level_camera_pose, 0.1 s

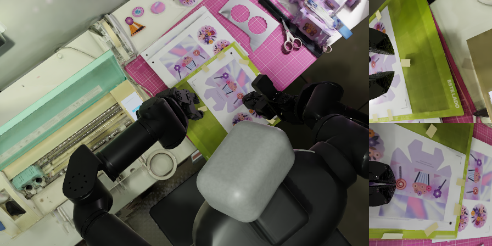R 214 1297 316, -41 84 35, 65 0 76, 0. L 49 1249 273, 39 91 14, -30 -1 95, 29. Camera 1317, 0 98 17, 100 0 0
R554824329459584535565500576000 L512812318539591514470499595029

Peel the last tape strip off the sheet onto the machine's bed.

R553825329459584535565500576000 L515817320539591513469499595030
